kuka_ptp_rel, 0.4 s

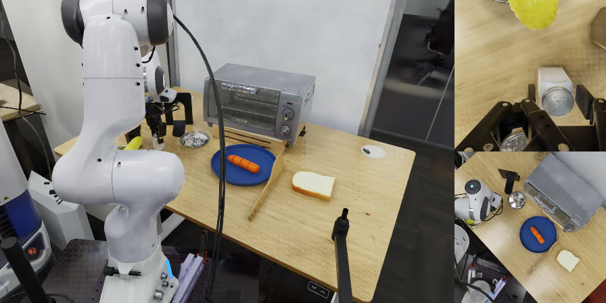R joints 8 22 4 -120 -4 144 63, 572 120 49, 1 0 -100, 75 66 1, 51. Camera -505 -272 736, 82 9 -56, 11 -99 0

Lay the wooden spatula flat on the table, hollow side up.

PTP_REL {A1 -0.75, A2 -6.03, A3 -0.33, A4 -1.78, A5 -0.23, A6 -4.95, A7 -2.49}
GRIP(50.1)
